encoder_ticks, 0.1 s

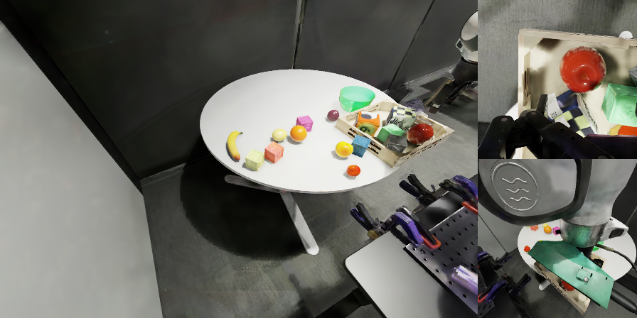R joints -39 18 0 -134 -1 153 -43, 407 -331 152, 2 -2 -100, -7 100 -2, 88. Camera 162 530 574, 64 -25 -73, -43 -90 -8
1600,2255,2051,526,2039,3786,1562,88

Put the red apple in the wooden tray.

1598,2251,2054,530,2043,3765,1559,88
